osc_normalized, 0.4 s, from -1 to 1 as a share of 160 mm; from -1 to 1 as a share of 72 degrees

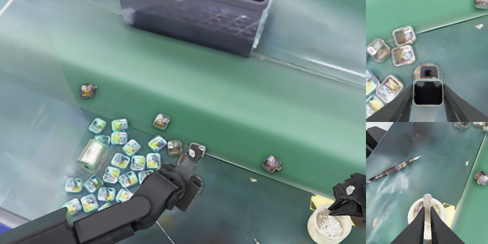R 514 -174 136, -25 53 -81, 90 44 1, 8. L 483 153 51, 53 -15 -83, -28 -96 0, 42. Camera 108 7 1054, 46 19 -87, 39 -92 0

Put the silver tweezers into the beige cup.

[0.008, -0.023, -0.228, -0.001, 0.004, -0.008, 0.95, 0.091, -0.039, -0.077, 0.000, 0.000, 0.000, 0.38]
